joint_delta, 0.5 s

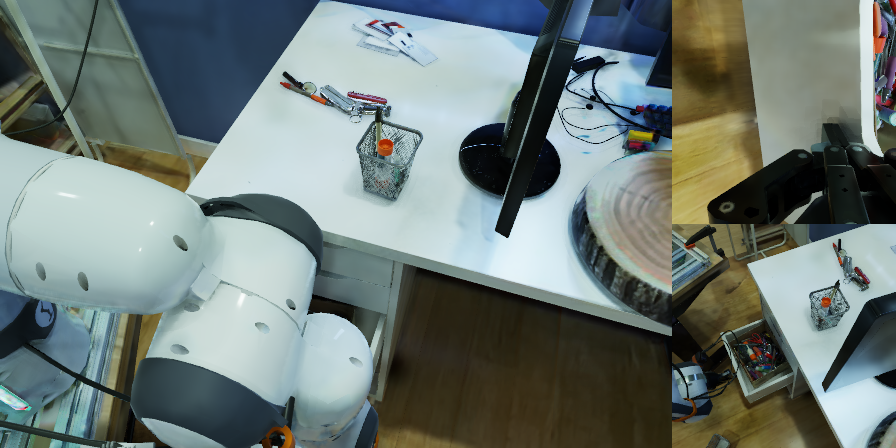R joints -21 89 5 -102 98 142 -96, 320 46 -295, 17 65 -74, 36 66 66, 0. Camera 362 -338 748, 5 63 -78, 100 -9 0

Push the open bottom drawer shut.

R571517556544575545507500
